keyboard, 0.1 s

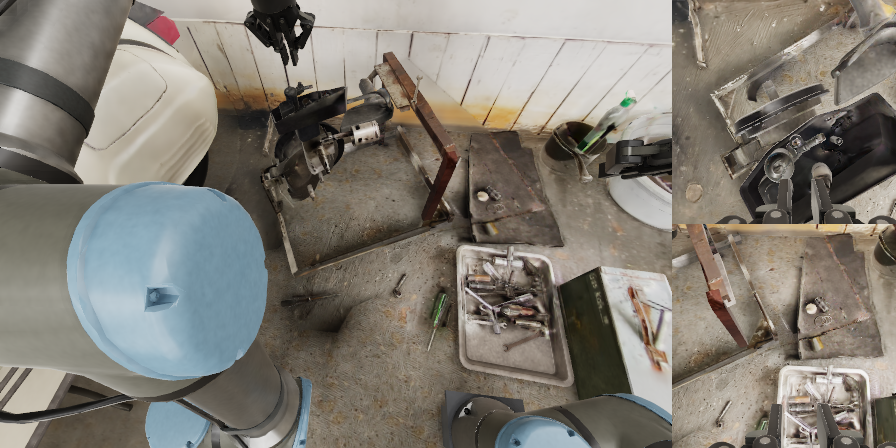R 376 332 259, 6 88 47, 99 0 -12, 26. L -117 340 592, 3 98 19, 98 0 -19, 16. Camera 943, -5 87 49, 100 6 0

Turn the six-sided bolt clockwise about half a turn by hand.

L> d1 f14 w6 k3 j1 x1
